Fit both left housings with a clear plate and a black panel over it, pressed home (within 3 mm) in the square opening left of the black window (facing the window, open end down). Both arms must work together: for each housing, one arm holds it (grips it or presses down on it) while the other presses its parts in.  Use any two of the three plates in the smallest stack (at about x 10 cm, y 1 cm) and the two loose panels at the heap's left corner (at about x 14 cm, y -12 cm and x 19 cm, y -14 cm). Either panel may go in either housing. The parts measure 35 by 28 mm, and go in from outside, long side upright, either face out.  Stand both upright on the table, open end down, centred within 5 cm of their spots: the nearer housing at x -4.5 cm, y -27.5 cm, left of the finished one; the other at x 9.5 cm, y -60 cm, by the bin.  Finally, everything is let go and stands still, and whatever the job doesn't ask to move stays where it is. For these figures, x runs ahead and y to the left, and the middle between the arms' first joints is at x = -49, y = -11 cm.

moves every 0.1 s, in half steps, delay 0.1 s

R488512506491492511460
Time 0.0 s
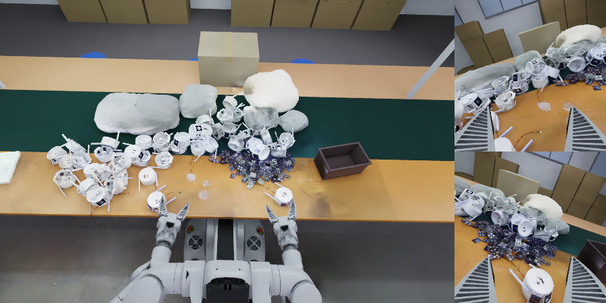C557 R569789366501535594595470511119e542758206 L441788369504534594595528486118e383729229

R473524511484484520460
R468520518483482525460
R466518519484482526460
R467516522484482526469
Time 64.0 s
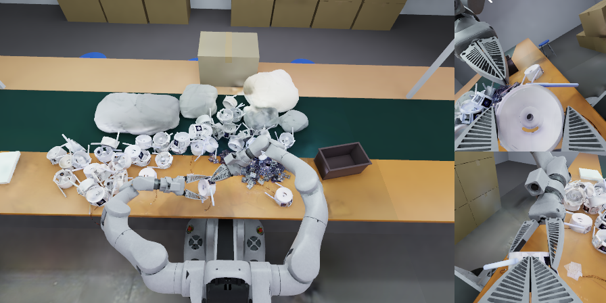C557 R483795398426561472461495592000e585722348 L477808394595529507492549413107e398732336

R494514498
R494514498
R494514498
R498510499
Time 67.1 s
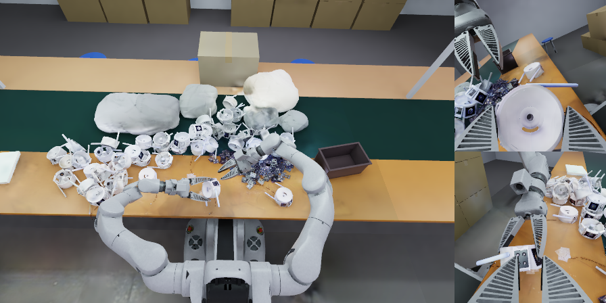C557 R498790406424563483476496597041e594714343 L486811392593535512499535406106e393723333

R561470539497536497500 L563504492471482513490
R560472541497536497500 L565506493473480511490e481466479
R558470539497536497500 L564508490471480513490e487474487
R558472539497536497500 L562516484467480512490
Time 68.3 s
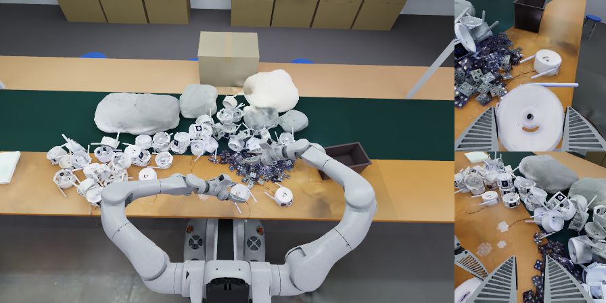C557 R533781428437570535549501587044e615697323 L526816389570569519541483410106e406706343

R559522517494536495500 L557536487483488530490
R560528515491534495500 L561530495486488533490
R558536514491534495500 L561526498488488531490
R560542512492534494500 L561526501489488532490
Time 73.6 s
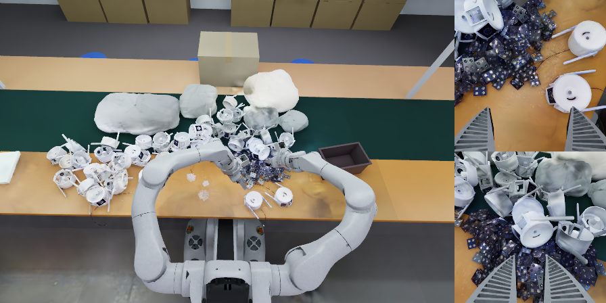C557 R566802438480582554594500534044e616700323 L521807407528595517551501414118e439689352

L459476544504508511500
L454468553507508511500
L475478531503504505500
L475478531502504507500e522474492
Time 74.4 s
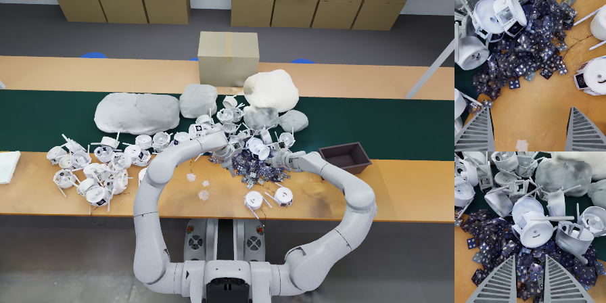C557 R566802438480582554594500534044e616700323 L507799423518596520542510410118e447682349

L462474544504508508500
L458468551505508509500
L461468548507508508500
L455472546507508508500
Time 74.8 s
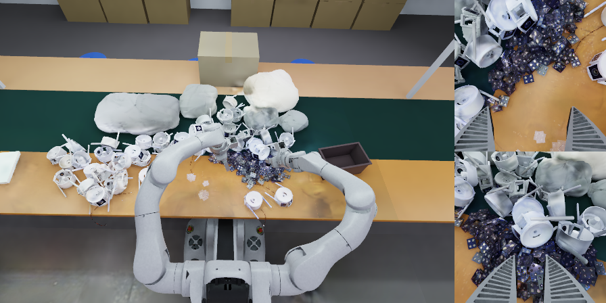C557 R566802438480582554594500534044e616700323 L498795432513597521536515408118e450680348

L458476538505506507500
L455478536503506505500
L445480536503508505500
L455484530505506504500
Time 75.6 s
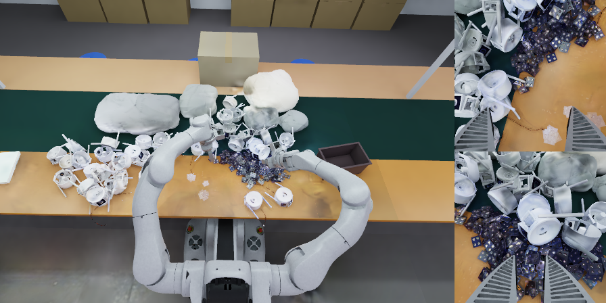C557 R558804435483585550595500532044e612698328 L477790443507597524527521406118e447679348

R453506488493498497500 L464494509502502501500
R439506486491500495500 L451496509
R427508482488498493500 L442498507500502503500
R455504489493498497500 L466498504e469502500
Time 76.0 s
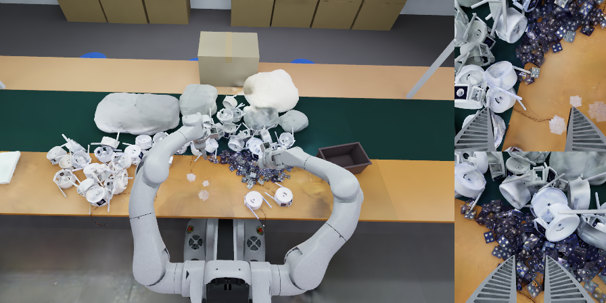C557 R547806431486589543595499532044e604696334 L468790445506597524525522406118e442679348

R454504491493498497500 L466500501e462502500
R440508485489500494500 L447512493
R426508484489498494500 L435512494
R455506489494496495500e465510523 L463502498
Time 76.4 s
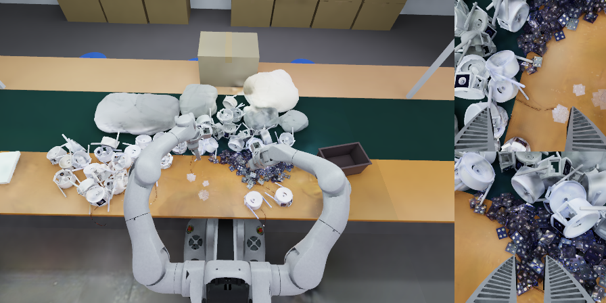C557 R536808428489592537595499532044e596696341 L459792444506597524525522406118e435680348

R455506489495498496500 L461504497500502500500
R441512483493502497500 L447510493
R425512481491500498500 L435512488498500499500
R453506488 L461504494
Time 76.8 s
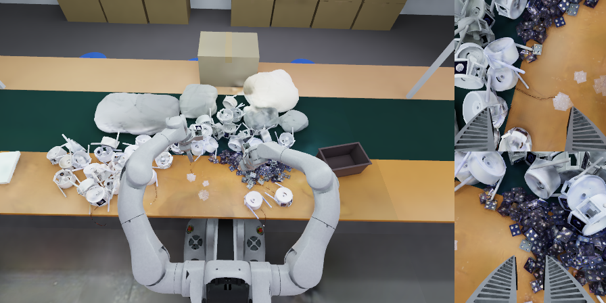C557 R526810425491594533595498532044e588698345 L449794442506597523524521405118e429680346

R453506488498500499500 L461506491
R439508484498504499500 L446514484498500496500
R424510482498504499500 L431516483e443512485
R452506489 L459508490
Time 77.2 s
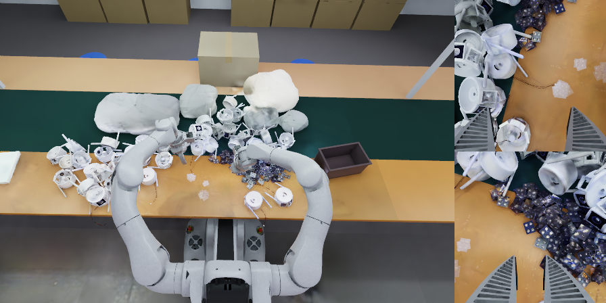C557 R516812422493595531596497529044e580699349 L438796440507597523524520405118e421680344

R452508489502502501500 L463512485497498497500
R437510485503504503500e474524510 L448516481
R422514478503504503500e467528512 L434520480497498497500
R454512483 L462510490
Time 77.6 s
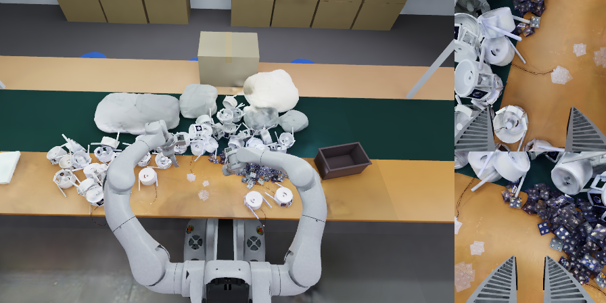C557 R505814419494594533596497526044e575702351 L428800436508598520525518405118e414682342

R451512484503504503500 L459508490e467512486
R437512482506508505500 L444516483500498497500e459516484
R422516475506508505500 L434524477497496495500
R451508484505504504500 L460514486
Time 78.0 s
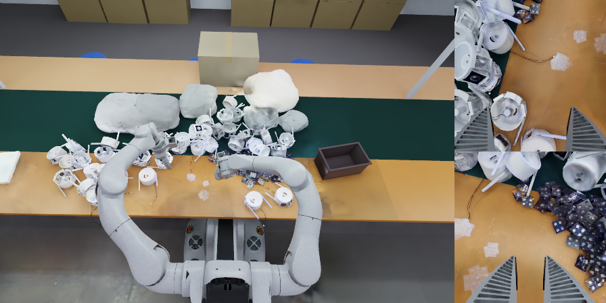C557 R495818416494593536598498521044e569705352 L418803433509598520526517405118e408684340

R450510482505504504500 L458512489
R439512484509508505500 L444516483498500499500
R424516477509510505500 L432520479497498497500
R450510482505506504500 L460512488
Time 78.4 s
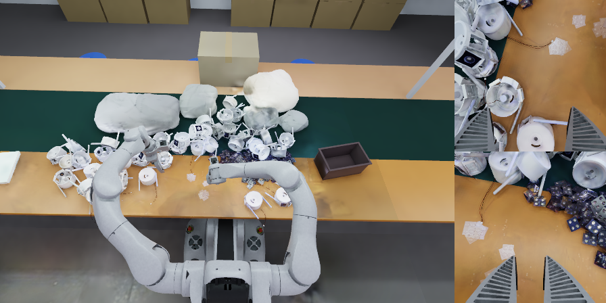C557 R485820413495591541599499516044e563709353 L407806430510598518527515405118e404687338

R459516487505502504500 L458512489
R457522493505504504500 L444516483497500497500
R448528491506504502500 L430522479
R464514497506504502500 L458516489e484520495
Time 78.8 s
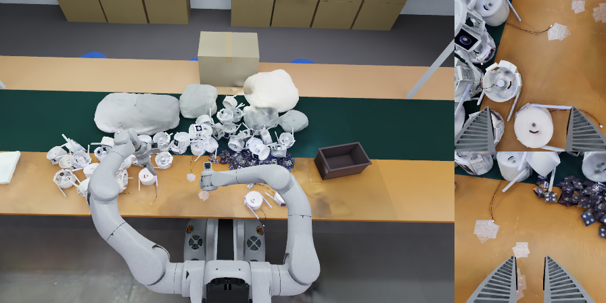C557 R477825410495590544599500512044e557714353 L397809428511598517527513405118e401690337

R478520505e480510499 L459516487498498499500
R487528516e484514497 L450518482498498496500
R493532515 L445518481
R491526511 L457514486498498499500
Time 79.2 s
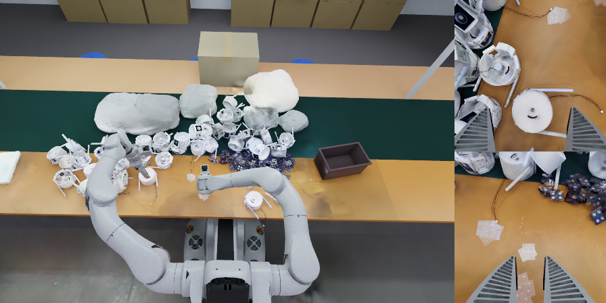C557 R475831412495589545599500511044e553717353 L388812425512598516528512405118e399694336

R494514508 L479508494
R495512506 L492514501
R495514509 L499520504
R495514509 L500522503
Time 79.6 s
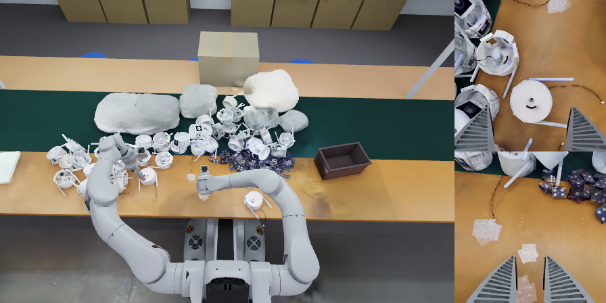C557 R474834413495589545599501511044e552720352 L384815423512598515528511405118e398697337

R495510509 L502518504
R497508507 L502514504
R495506506 L502512504
R495506506 L501510506
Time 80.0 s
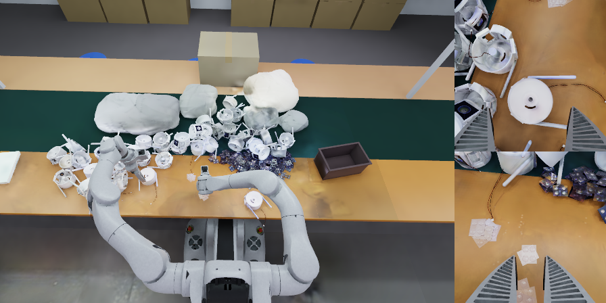C557 R474836414495589545599501511044e551722352 L383819423512598515528511405118e399699338

R497504507 L502508507
R497504507 L503508505
R495504506 L503508505
R496502505 L503502505e511504509
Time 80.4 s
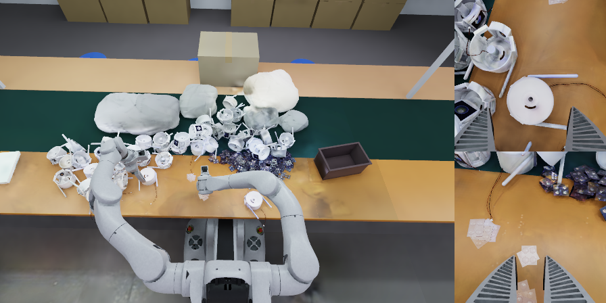C557 R474837414495589545599501511044e550723352 L382820423512598515528511405118e400701339

R497500503 L505500504e509502508
R496498505 L506490512
R496498505 L505492509
R496498505 L503496505
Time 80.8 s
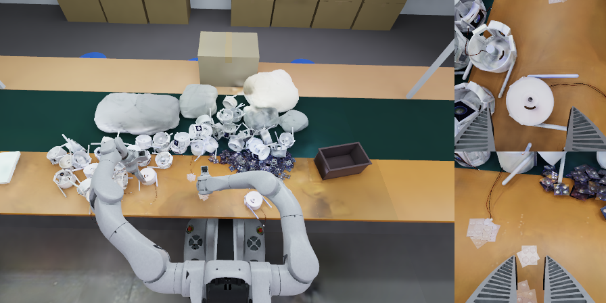C557 R474837414494589545599501511044e550723352 L383821424512598515528511405118e401701340

L503496505
L503498503
L502498504
hold
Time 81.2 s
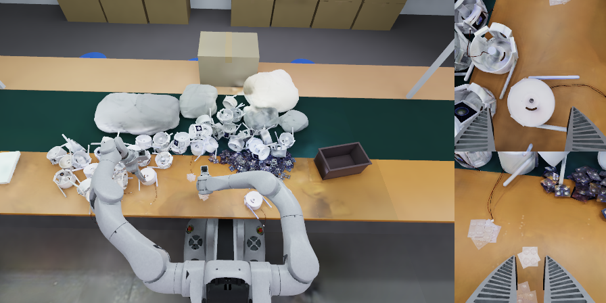C557 R474837415494589545599501512044e550723352 L383820424512598515528511405118e401700340

hold
hold
hold
R499508502 L504528501498500499500
R499514504 L509550505
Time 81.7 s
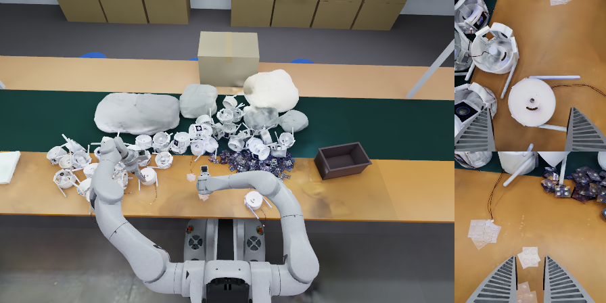C557 R473838415494589545599501512044e550723352 L383822425513598516529512405118e402702340

R502512501 L506544499
R500508500499498502500 L504538501
R499508502 L503536505
R503508503 L503534503
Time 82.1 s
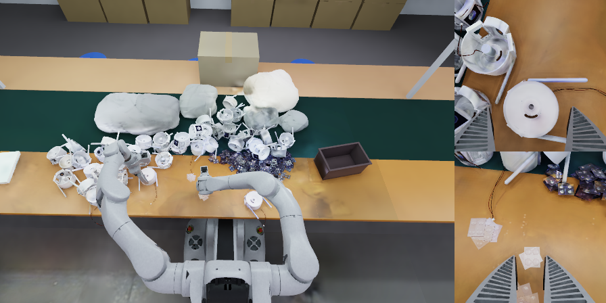C557 R473840415493589545599502513044e550725352 L384830425513598515529511405118e405708343

R503506503 L503528503
R502506501 L502524504
R502504501 L502520504
R501504498 L502516501
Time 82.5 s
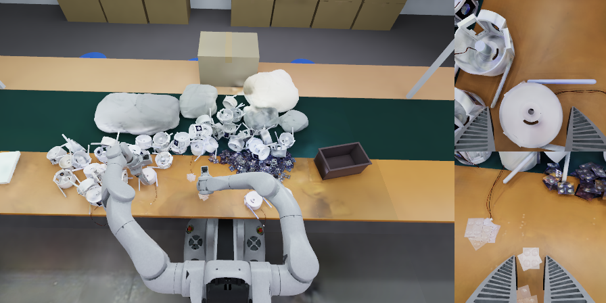C557 R473841416493589545599502513044e550726351 L385835426513598515529511405118e407713345

L503512500
R500504500 L502510501e512520507
R502504501 L502510504e516522508
R502504501 L501508506
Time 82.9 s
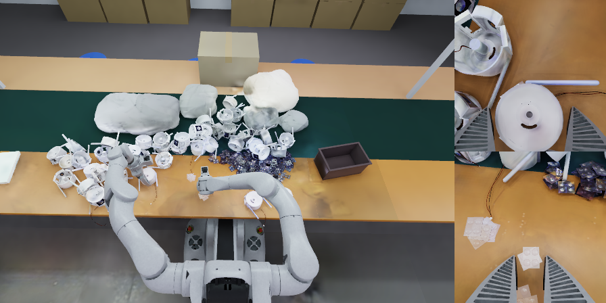C557 R473841416493589545599502513044e550726351 L385837426513598515529511405118e409716346

R502504501 L502510504
L499506502
hold
hold
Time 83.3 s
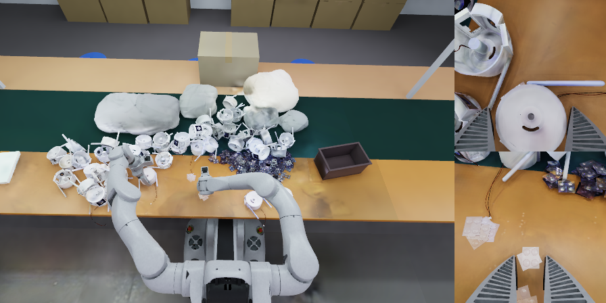C557 R473842416493589545599502513044e550726351 L385838426513598515529511405118e411718347

hold
R500500500501500498474 L500500500498500499460e507510503
R500500500500500500474 L500500500498500499460e507510503
R502500501500500500491 L493510492499498502460
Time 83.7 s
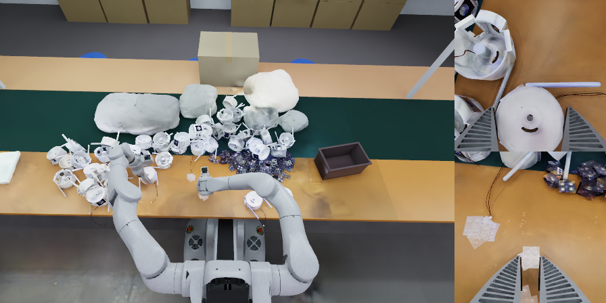C557 R473842415493589545599501513025e550726351 L386837428514598515529511405107e411718347

R502500501500500500494 L495506493499500502460
R500500500500500500494 L497504495499500502460e507504503
R500500500500500500494 L495506493
R500500500500500500504 L500500500500500500490
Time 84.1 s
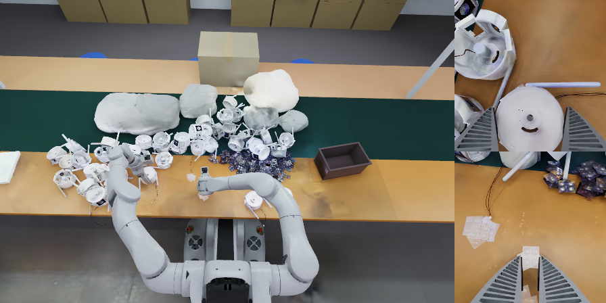C557 R473842416493589545599501513025e550726351 L386837427514598516529511405107e410718347

L500500500
hold
hold
hold
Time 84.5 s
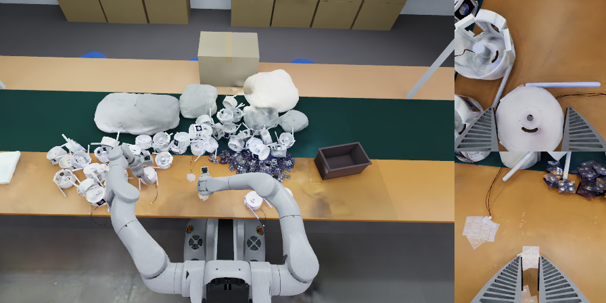C557 R473842416493589545599501513025e550726351 L386837427514598516529512405107e409716346

hold
R501486498500498500500 L498488499
R501472498502494501500 L498472499
R505460497502482504500 L497446503
R509454495503470505500 L498426509
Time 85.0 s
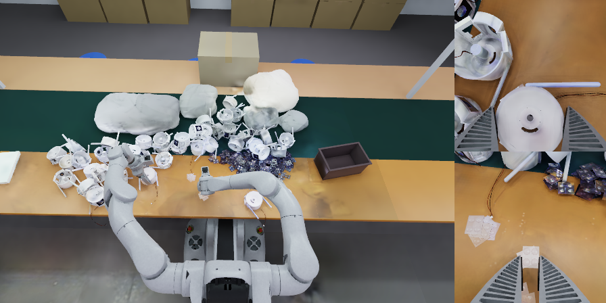C557 R473838414489589545598503519025e554722352 L387833426514598515528510405107e406712344

R519454495503466505500 L516428503505504494490
R518452494505464507500 L531438497507506488490
R519452492505464507500 L544454490510510482490
R519454492503466505500 L554464487512512479490
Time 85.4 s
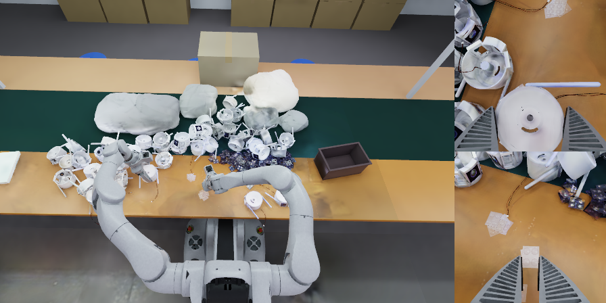C557 R476830412473586542589506545025e566711352 L394823424523596517525511404107e399703338

R518452494503466505500 L557470484512514479490
R516452493505466507500 L557468484512514479490
R519454492505466507500 L557468484512514479490
R518454491503464505500 L559468484513512477490
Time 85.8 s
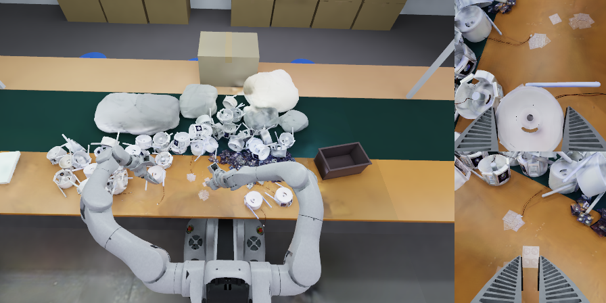C557 R479822410459584536574508567025e577702350 L406819419539590520518514403107e391701331

R516454493503464505500 L560470487513512477490e466514462
R516454493505466507500e546482481 L560470487513514477490
R519454492505466507500e545486480 L554486472511514480490
R518454491502466507500 L557484474511512480490
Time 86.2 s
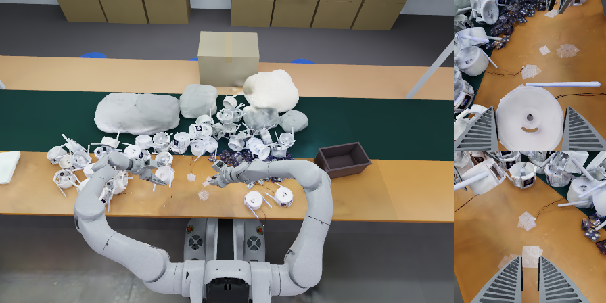C557 R482813408447581526553508584025e585697346 L420815414556580523511520403107e386704324

R518454494503466505500 L562478481514512480490
R517454495505466507500 L560480480516512480490
R507470501503482505500 L533486491510506488490
R509470502503482505500 L533490491509506489490
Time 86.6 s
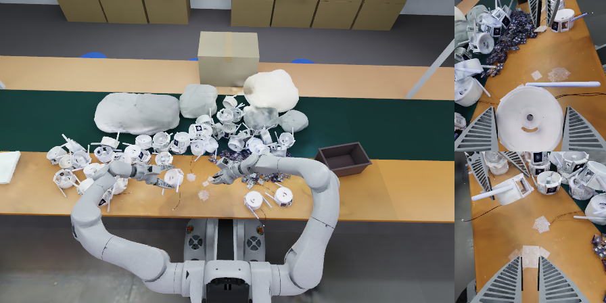C557 R485806406440579515534508594025e590695344 L432812409567570525508526404107e383707321

R511462493503470505500 L553484486514510486490
R510470500502480504500 L536490488510508490490
R507470501503480505500 L536492488510506488490
R511464493505472507500 L551490485515508484490
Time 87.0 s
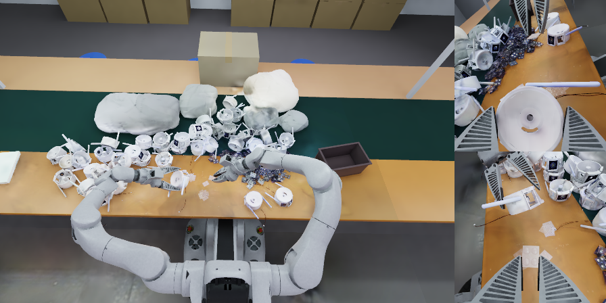C557 R487801404436577505516507599025e591695343 L441810407575560526507532406107e382709320

R507472498503482505500 L537494486510506490490
R508474496502480504500 L538496485510506490490
R510468490503470505500 L552494483514508486490
R505474497503478505500 L538500482510508490490
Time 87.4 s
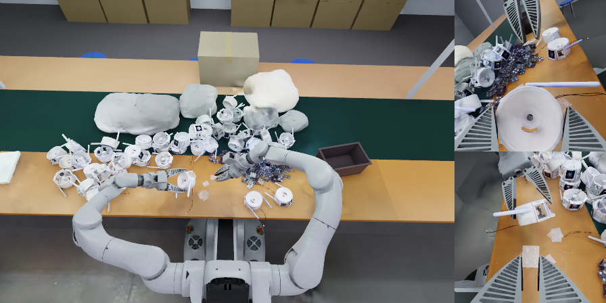C557 R490795403433574495497505600025e592696343 L452808403582549528508539408107e382713320

R504474495503478505500 L541500482510508490490
R506464489503470505500 L555496483517508485490
R501470496503478505500 L542500483513506490490
R495482496502484504500 L539502483510506490490
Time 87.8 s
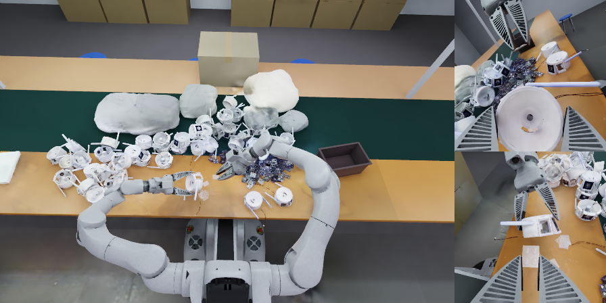C557 R492790402433573485482503598025e591699344 L461808399587539529509545411106e384718322

R492484491502482504500 L545496485512506489490
R492484491503482505500 L544502481510508490490
R492490494503488503500 L524502489508506496490
R485502496 L519502492508504496490
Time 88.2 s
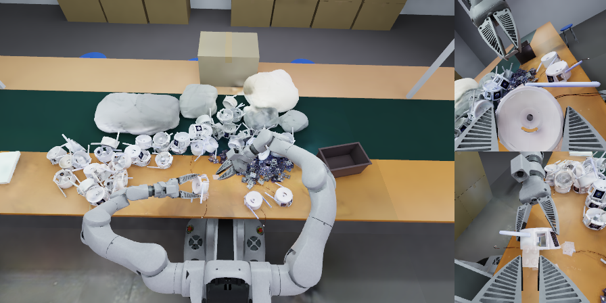C557 R492788400434572479471501596025e589701346 L469808396591531528510550414106e386723324

R478506495 L521498496509504495490
R478508495 L522500492507504495490
R480506496 L518500494505504497490
R483504496 L514500496506504499490
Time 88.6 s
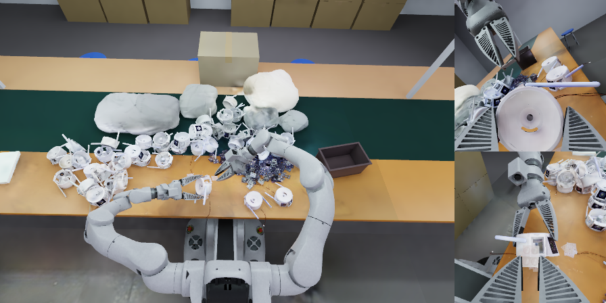C557 R490790400434572479471501596025e587702346 L473807395592525528511552416106e387725325

R485502496 L511500496506504499490
R485502496 L510498498506504499490
R486502499 L510500498506504499490
R486502499 L508500499
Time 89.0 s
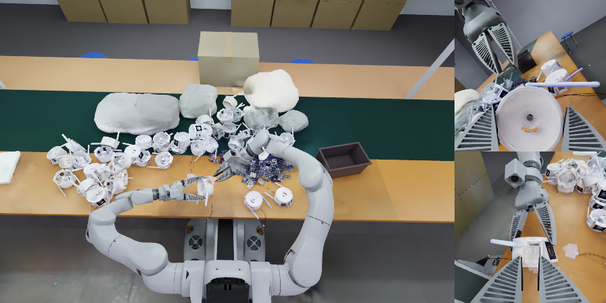C557 R488791399434572478471502596025e587703347 L475807394593523528511554416106e388727326

R486502499 L508500499506502499490
R490498500 L504500501
R490496500
R492496501
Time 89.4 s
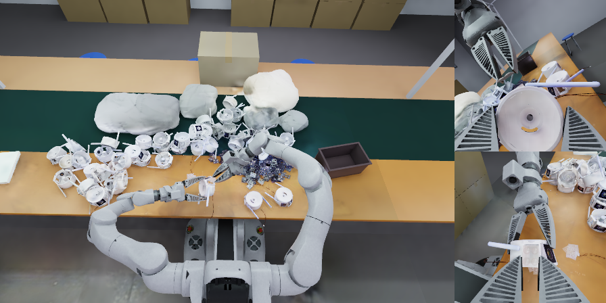C557 R488792399434572479471501596025e586703347 L477808393594522528512554417106e388728326

R492496501
R492496501 L499498504
R493494502
R496496502
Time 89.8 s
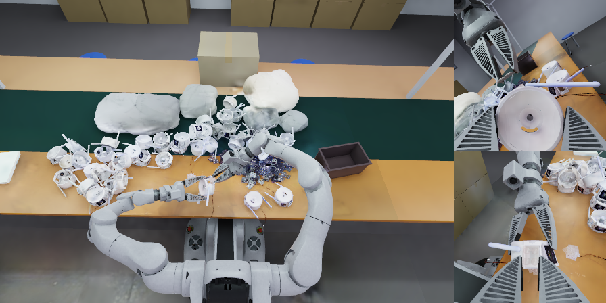C557 R487792399434572479470501595025e586703347 L476807394594522528511556418106e388728327

hold
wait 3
R494504501496494505500
R490510502494490508500
R494514498496492505500
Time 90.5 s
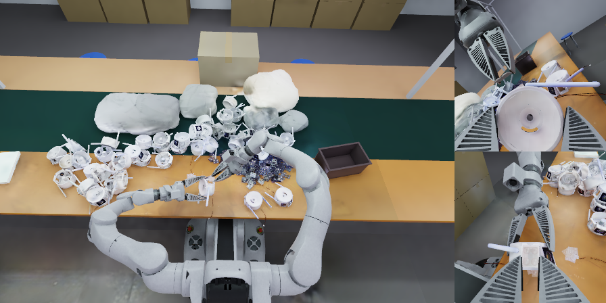C557 R486792400433570475467502594025e585706348 L476807394594522527511556418106e388728327

R494510495
R494506495
R495508496
R495508496
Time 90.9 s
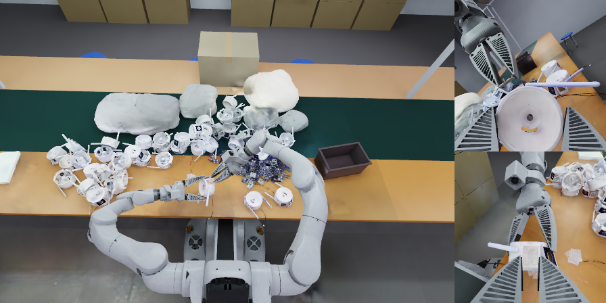C557 R485794399433570474466502594025e582710349 L476807394594522527511556418106e388728327

R497510497
R497506497
R498508499
R498510499
